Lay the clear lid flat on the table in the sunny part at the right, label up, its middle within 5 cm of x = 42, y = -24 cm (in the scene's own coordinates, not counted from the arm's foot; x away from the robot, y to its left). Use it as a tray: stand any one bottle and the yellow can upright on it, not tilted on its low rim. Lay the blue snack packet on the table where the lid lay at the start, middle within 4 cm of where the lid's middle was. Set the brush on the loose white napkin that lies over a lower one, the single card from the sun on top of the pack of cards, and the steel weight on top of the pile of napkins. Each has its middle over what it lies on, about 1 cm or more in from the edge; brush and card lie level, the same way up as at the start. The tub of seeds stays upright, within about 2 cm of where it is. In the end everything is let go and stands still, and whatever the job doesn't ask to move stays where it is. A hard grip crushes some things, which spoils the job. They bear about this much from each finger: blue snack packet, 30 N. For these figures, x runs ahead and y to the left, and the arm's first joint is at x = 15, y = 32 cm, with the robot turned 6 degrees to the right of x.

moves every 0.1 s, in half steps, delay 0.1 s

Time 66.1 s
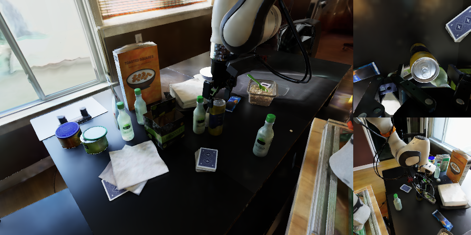C536 R534597397501600498421499439082e592445347

R496522507
R496522507
R496522507
R496516507
R496510507
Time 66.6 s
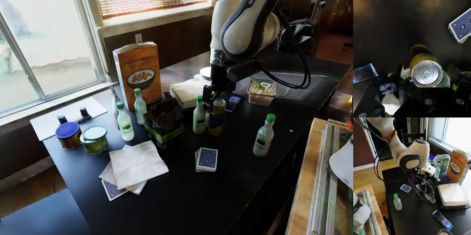C536 R534601397501600498421499438082e590446350

R496504507
R496502507
R496500502
hold
hold
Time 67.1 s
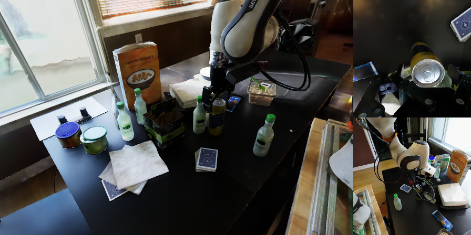C536 R534601398500600500422500438082e589447351

hold
hold
R504500498
R504500498
R504500498
hold
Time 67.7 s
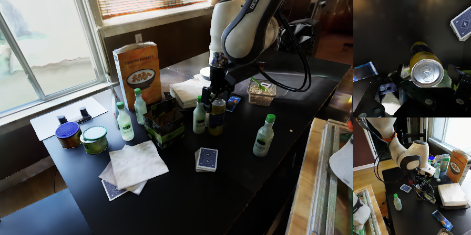C536 R534601398500600500421500438082e589447351

hold
R502498501500500500460
R502498501500500500460
R500498500500500500460
R500498500500500500460
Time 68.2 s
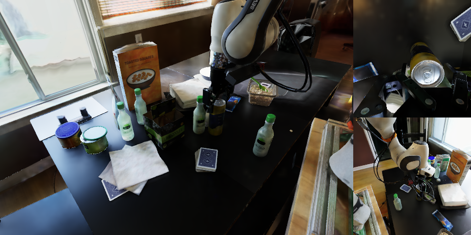C536 R534601397500600500421500439060e589447351

R500498500500500500460
R500498500500500500460
R500498500500500500460
R500484500500500500460
R500468500
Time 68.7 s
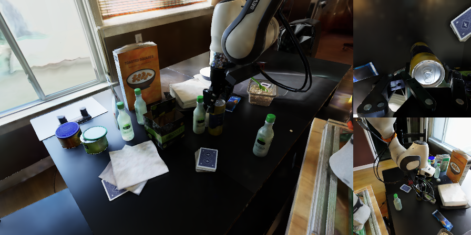C536 R534601398500600500421500439058e590446350

R513442498
R526418495
R546408505498504499490
R560408516497508501490
R573420531497510501490
R578432541497510501490
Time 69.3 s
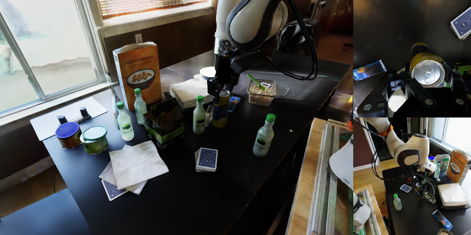C536 R539591400501600501419501441058e596443343

R578444549497512501490
R574452551496512502490
R570458553496512502490
R568460554496510502490
R564460556494510501490
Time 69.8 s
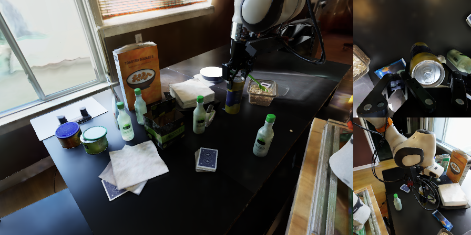C536 R555584412501600502413502450058e604440339

R562460560494510501490
R559458565496510502490
R559460568496510502490
R559462568496510502490
R560462570493510503490
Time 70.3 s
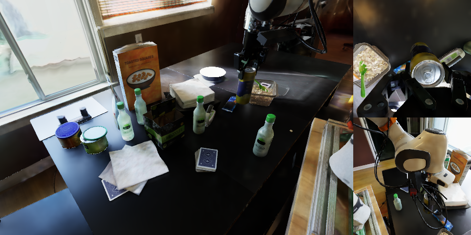C536 R568579423501600502409502459058e607440339

R559464572493510503490
R558468574493512503490
R555472574495512504490
R554476576493510503490
R553480578493510503490
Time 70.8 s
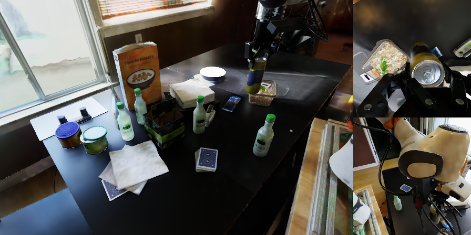C536 R581575435501600503405502468058e609440342

R552482579493510503490
R550484583493510503490
R550486583495510504490
R548488586495510504490
R548490586494510506490
